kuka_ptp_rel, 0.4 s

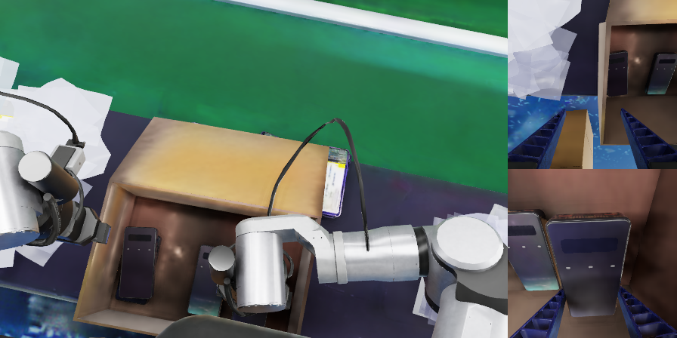R joints -70 -28 87 -115 -69 78 13, 126 -20 72, -17 0 -98, 2 -100 -1, 65. L joints -19 90 -16 -144 89 89 28, 180 282 227, -7 0 -100, 2 -100 0, 76. Camera 191 -9 1042, 18 4 -98, 21 -98 0

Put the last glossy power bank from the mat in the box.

R: PTP_REL {A1 3.70, A2 1.37, A3 0.94, A4 4.12, A5 3.39, A6 -0.97, A7 -2.70}
R: GRIP(50.7)
L: GRIP(76.0)
